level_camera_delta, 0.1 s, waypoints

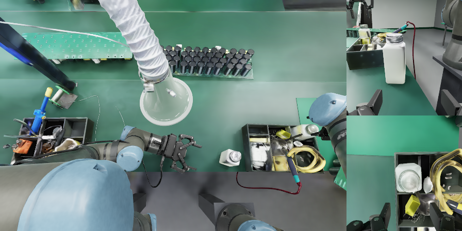R 527 621 171, 0 100 0, -3 0 -100, 62. L 109 728 63, 93 24 -27, -28 0 -96, 88. Camera 790, 0 95 32, 100 0 0

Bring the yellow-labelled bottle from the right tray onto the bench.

R538507494500499500500 L500501500500500500499
